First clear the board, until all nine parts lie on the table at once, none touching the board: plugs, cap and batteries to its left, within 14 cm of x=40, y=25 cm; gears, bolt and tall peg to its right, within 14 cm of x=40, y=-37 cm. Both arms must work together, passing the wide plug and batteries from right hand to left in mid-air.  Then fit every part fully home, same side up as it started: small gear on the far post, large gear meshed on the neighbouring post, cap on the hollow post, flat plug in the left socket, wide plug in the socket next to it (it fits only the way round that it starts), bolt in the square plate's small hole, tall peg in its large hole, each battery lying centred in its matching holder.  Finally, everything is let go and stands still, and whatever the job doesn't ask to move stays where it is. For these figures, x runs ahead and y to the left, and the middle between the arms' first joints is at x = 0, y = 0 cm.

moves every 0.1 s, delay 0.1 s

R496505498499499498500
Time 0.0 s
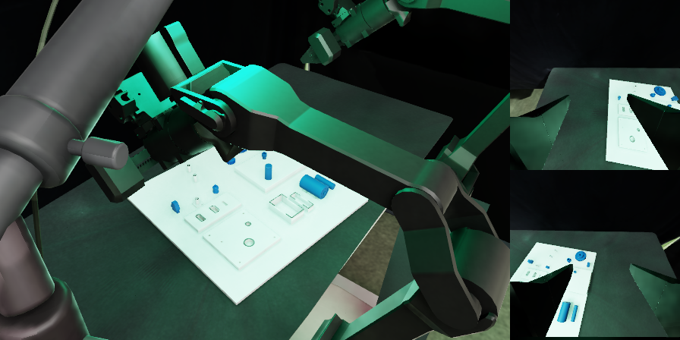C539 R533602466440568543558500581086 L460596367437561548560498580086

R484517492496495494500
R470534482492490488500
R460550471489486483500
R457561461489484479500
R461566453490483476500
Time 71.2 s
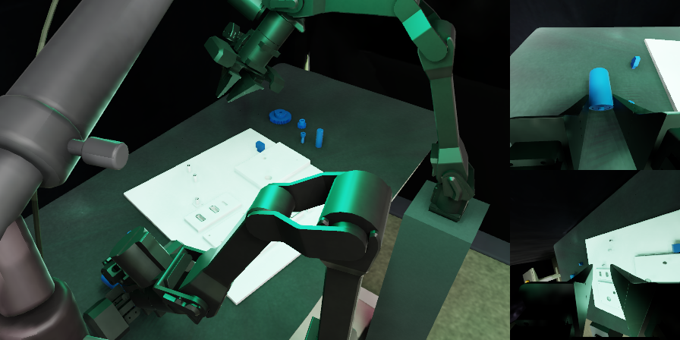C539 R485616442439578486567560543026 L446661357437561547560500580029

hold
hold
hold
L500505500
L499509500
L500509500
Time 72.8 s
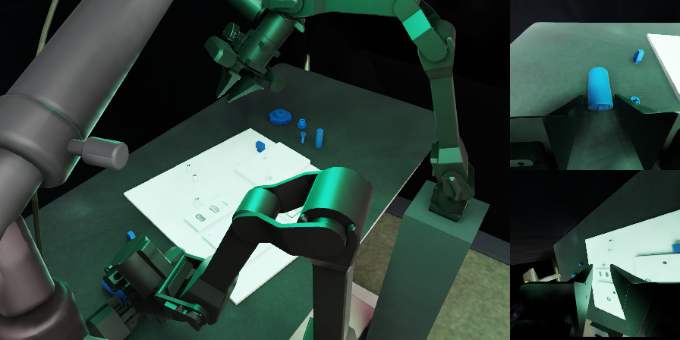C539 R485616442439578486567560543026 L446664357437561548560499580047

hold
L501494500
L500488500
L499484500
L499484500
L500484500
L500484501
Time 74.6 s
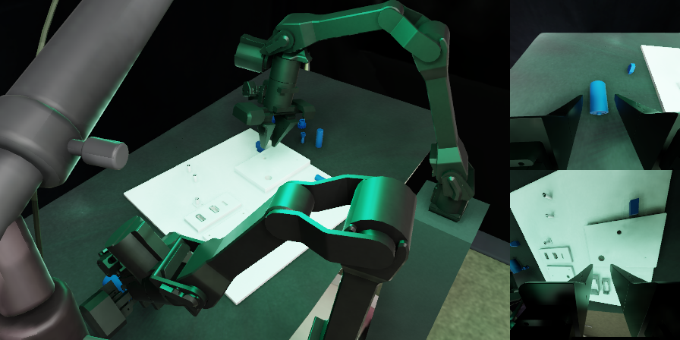C539 R516649437491597478579520558026 L446655357437561548560499580047

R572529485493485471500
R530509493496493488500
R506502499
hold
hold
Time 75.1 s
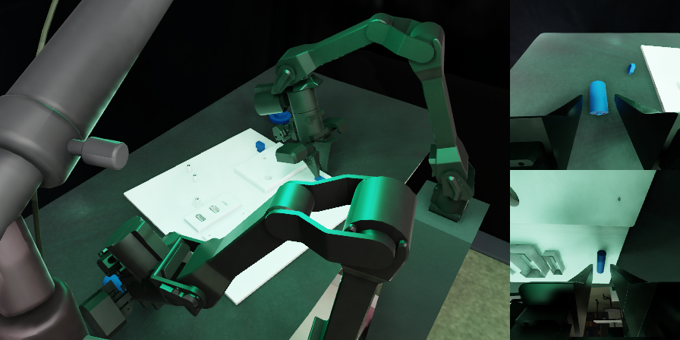C539 R540659432527592472571500571026 L446655357437561548560499580047

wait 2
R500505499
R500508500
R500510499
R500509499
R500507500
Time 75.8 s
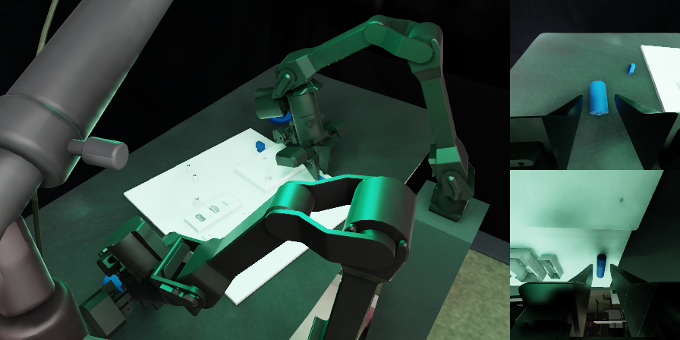C539 R541662432527592472571500571026 L446655357437561548560499580047

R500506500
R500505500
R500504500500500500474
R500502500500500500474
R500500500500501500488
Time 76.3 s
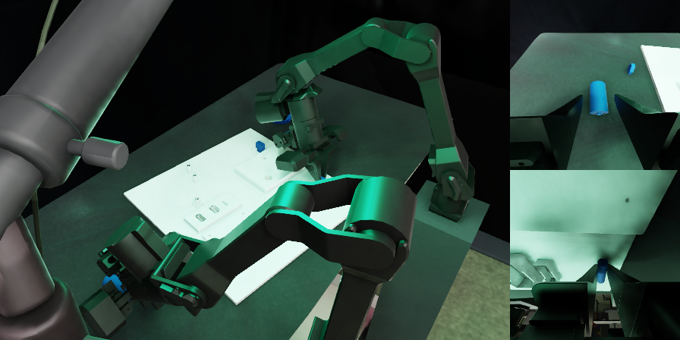C539 R541664432527592472571500571012 L446655357437561548560499580047

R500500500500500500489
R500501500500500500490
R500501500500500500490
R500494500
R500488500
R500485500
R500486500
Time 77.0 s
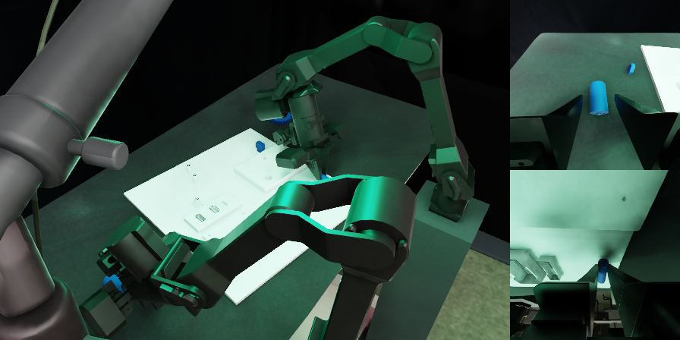C539 R541662432527592472571500571011 L446655357437561548560499580047

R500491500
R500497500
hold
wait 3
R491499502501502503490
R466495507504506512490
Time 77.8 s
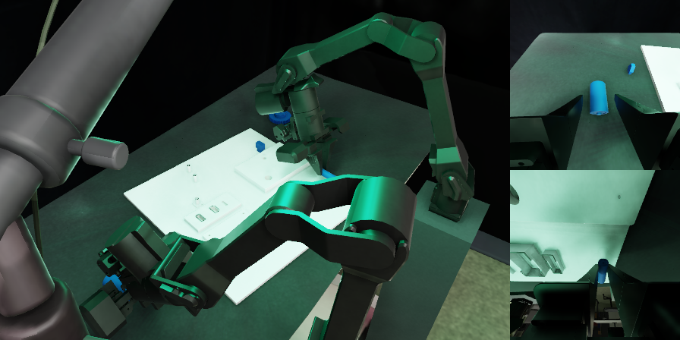C539 R540659432527592472571501570011 L446655357437561548560499580047

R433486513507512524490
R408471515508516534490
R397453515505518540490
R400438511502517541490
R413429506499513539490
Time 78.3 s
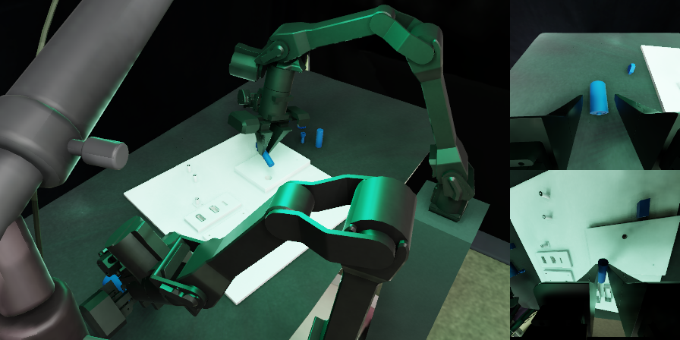C539 R502646439474595482578532554011 L446655357437561548560499580047

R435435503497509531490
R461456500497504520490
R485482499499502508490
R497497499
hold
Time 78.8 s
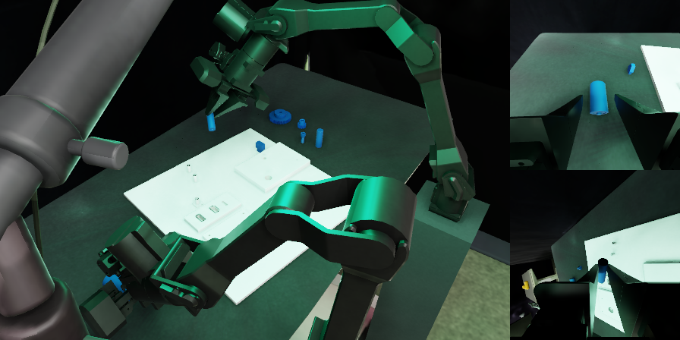C539 R478625440439578485567560544011 L446655357437561548560499580047

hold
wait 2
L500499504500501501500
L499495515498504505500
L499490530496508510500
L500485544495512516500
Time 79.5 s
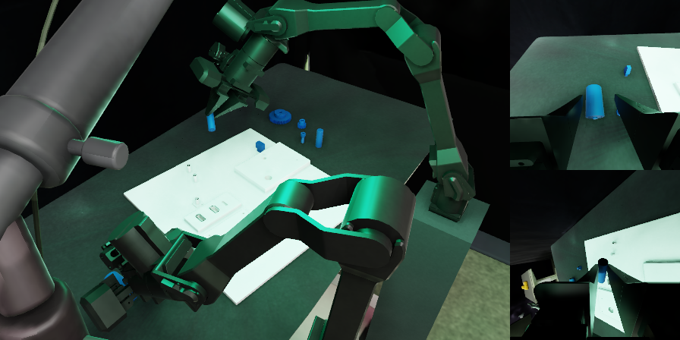C539 R478625440439578485567560544011 L446654362437559550563503577047

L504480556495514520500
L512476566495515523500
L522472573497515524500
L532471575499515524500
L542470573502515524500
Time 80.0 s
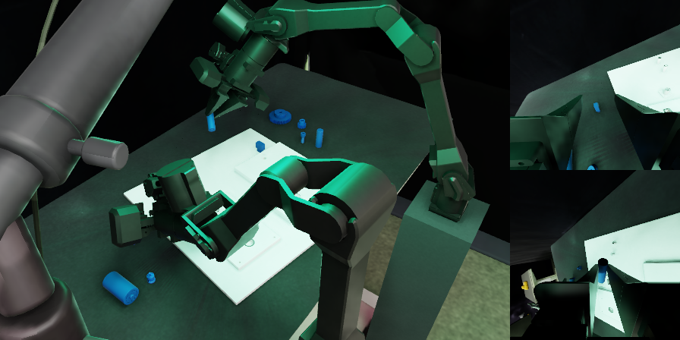C539 R478625440439578485567560544011 L452643393433539563574534558047

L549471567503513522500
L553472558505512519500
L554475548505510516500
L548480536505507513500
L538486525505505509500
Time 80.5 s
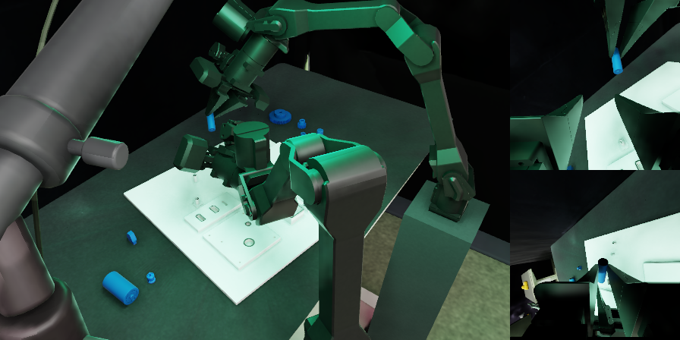C539 R478625440439578485567560544011 L476629422440512579570556544047

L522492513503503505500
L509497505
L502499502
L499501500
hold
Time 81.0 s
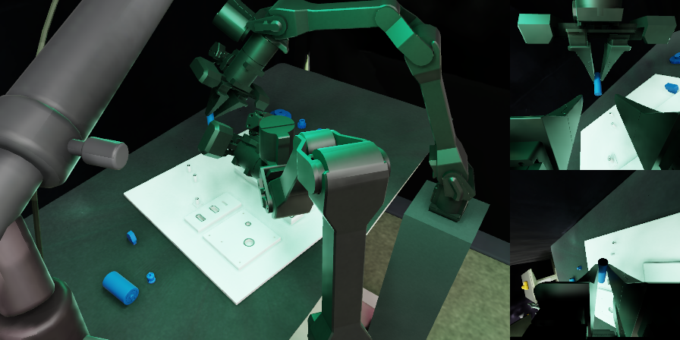C539 R478625440439578485567560544011 L484626428443505582568559544047

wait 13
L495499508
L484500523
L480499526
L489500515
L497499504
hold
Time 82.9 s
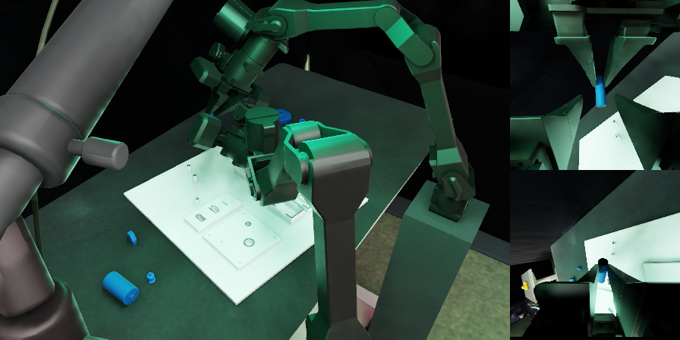C539 R478625440439578485567560544011 L478627435442505582568559544047

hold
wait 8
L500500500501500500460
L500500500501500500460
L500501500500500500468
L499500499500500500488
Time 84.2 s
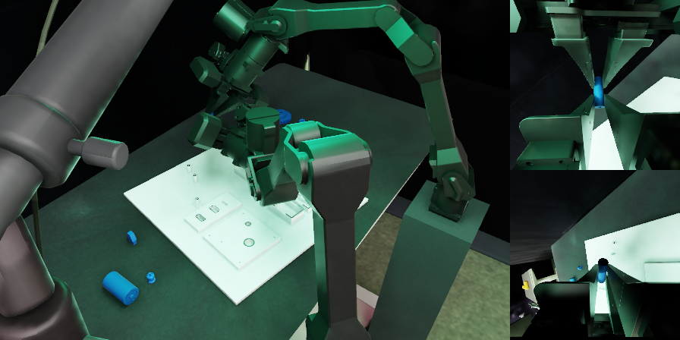C539 R478625440439578485567560544011 L479627435443505582568559544011

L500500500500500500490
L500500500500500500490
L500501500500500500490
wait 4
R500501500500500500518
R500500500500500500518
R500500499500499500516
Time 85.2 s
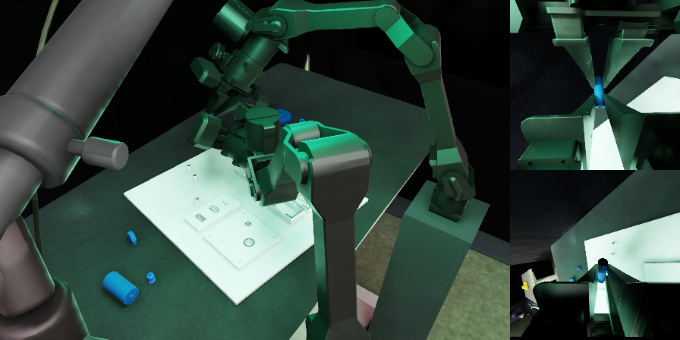C539 R478625440439578485567560544021 L479627435443505582568559544011

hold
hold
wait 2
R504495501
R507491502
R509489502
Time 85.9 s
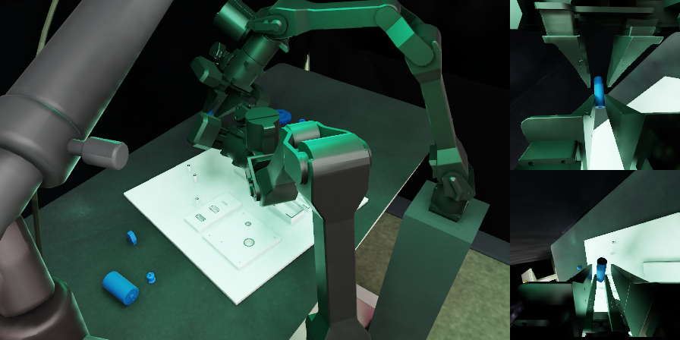C539 R479624440439578485567560544028 L479627435443505582568559544011

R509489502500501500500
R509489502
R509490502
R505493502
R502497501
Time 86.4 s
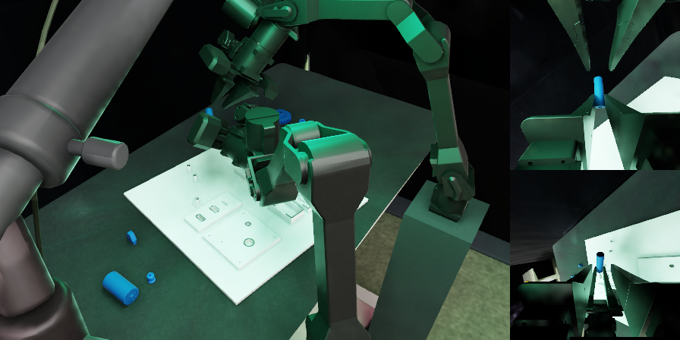C539 R483619441439578486567560543028 L479627435443505582568559544011

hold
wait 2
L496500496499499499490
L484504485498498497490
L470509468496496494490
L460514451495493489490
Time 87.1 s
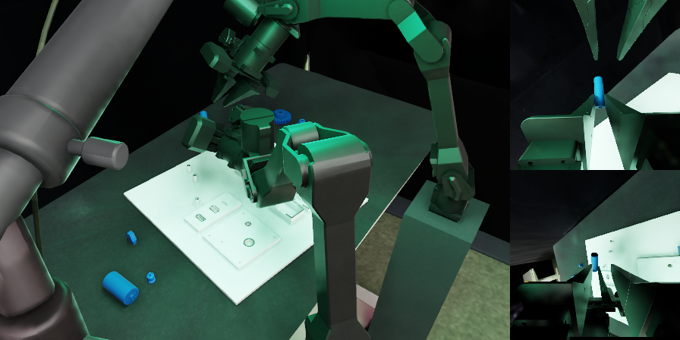C539 R483618441439578486567560543028 L474628431441508580568558545011

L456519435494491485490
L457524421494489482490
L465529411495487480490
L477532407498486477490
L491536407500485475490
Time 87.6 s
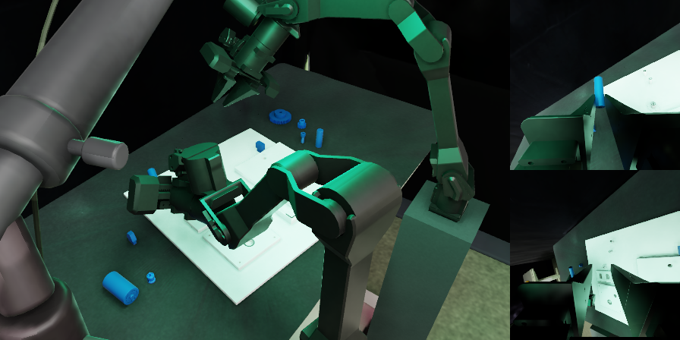C539 R483618441439578486567560543028 L455638394432533566573541554011

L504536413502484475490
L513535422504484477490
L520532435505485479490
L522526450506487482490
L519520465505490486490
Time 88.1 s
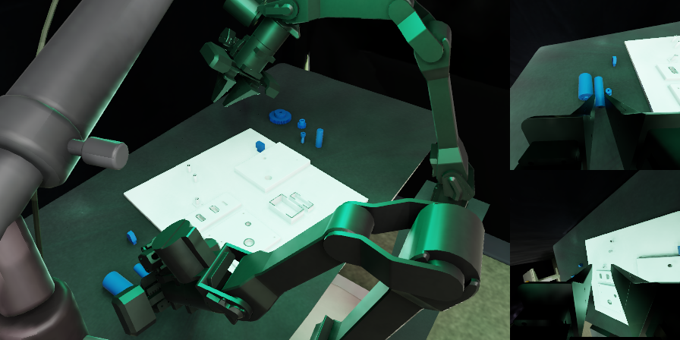C539 R483618441439578486567560543028 L459654354434557550565509576011

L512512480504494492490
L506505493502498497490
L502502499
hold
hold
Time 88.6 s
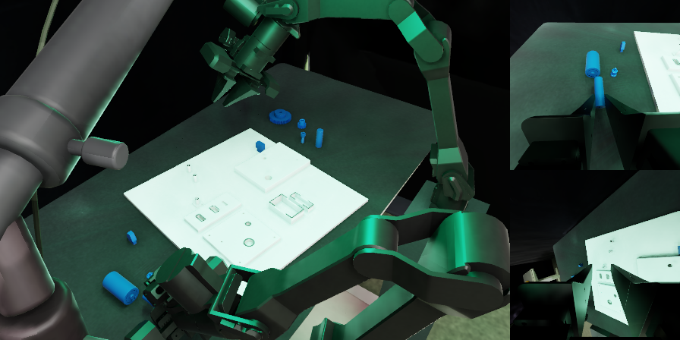C539 R483618441439578486567560543028 L463658347436561547559499581011

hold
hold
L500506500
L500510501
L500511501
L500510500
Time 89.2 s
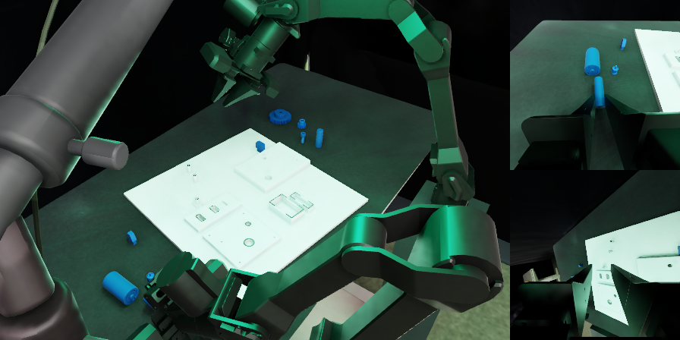C539 R483618441439578486567560543028 L463661348437561548560499580011

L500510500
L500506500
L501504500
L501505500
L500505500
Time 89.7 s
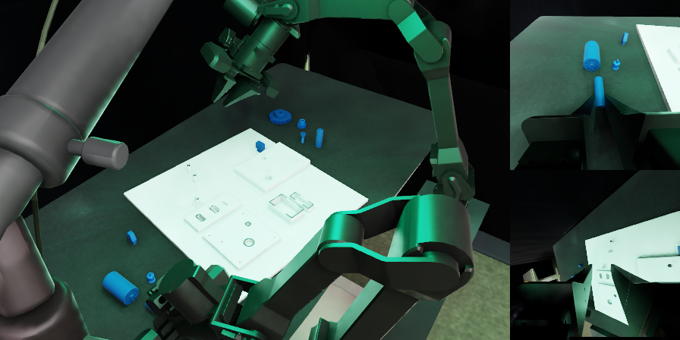C539 R483618441439578486567560543028 L463664348437561548560499580011

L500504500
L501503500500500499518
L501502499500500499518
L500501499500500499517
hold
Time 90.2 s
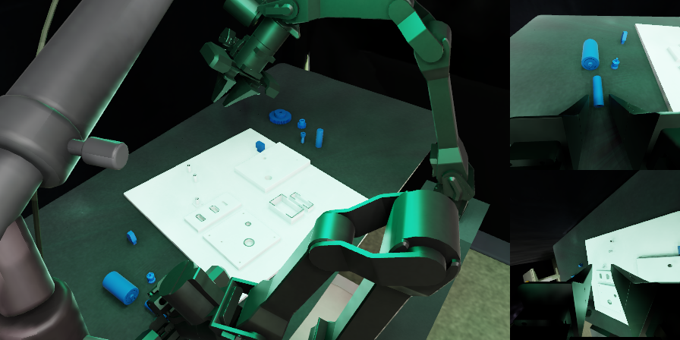C539 R483618441439578486567560543028 L463665348437561549560498580030

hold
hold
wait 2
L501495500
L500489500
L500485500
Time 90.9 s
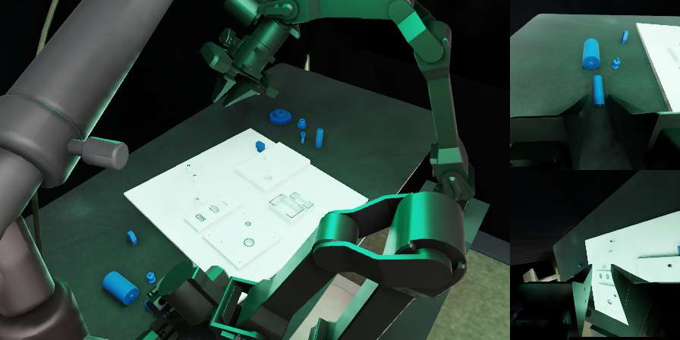C539 R483618441439578486567560543028 L463665348437561548559498580029

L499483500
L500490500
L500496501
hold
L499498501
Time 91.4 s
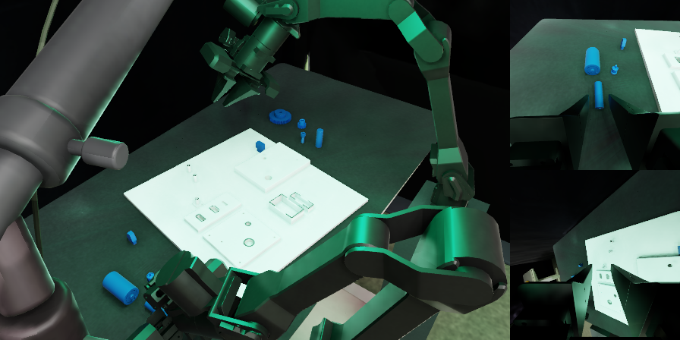C539 R483618441439578486567560543028 L463660347437561547559499581029

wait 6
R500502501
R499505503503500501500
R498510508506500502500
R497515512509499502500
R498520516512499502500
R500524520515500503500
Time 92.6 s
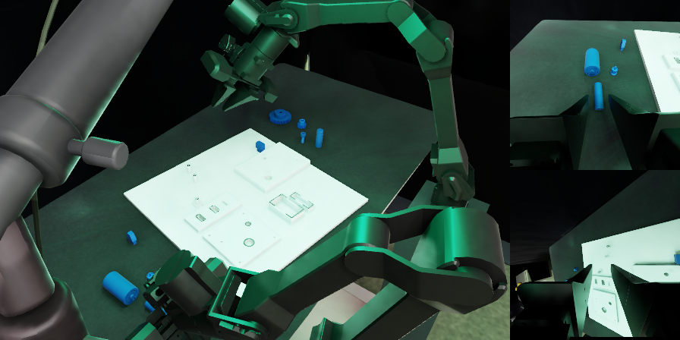C539 R482624444438578492565558549028 L463660348437561548559499580029

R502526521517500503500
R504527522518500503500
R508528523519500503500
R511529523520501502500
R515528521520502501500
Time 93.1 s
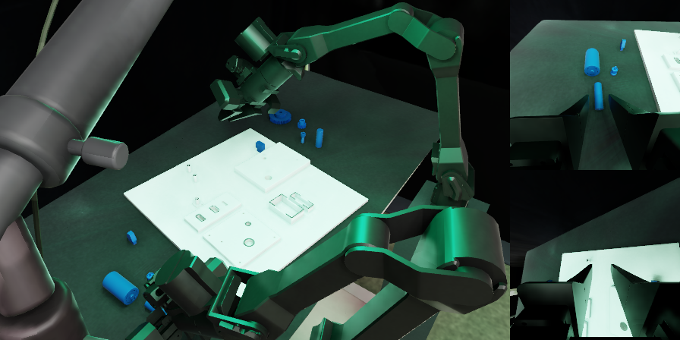C539 R485638455434574514562543565028 L463660348437561548559499580029

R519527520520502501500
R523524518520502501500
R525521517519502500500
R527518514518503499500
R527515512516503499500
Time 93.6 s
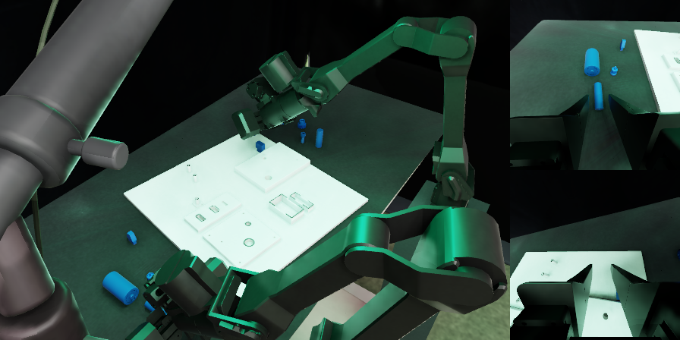C539 R496650464434565538563520575028 L463660348437561548559499580029

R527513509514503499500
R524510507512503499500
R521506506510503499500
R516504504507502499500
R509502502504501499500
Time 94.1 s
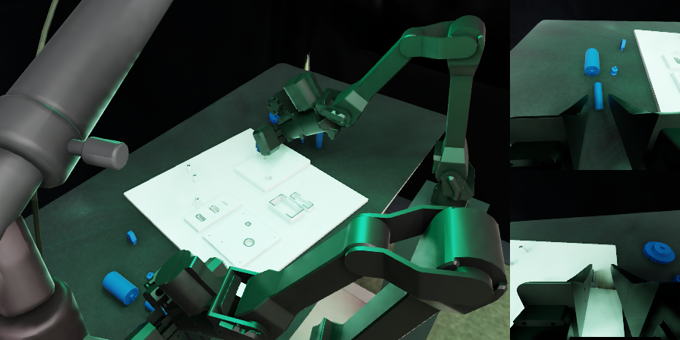C539 R508656468437556554566502575028 L463660348437561548559499580029

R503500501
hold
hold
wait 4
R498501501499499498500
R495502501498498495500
